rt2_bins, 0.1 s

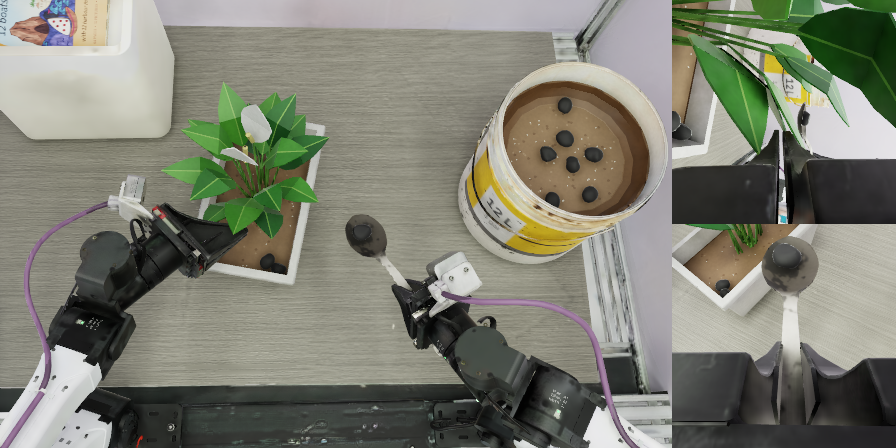R 181 -130 237, 80 50 -33, 51 -86 -8, 15. L 267 106 226, 69 -68 -23, 11 -22 97, 0. Camera 3 0 1054, 31 -4 -95, -1 -100 4

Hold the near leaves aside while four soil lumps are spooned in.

0 125 135 125 127 130 134 255 128 128 128 128 128 128 255
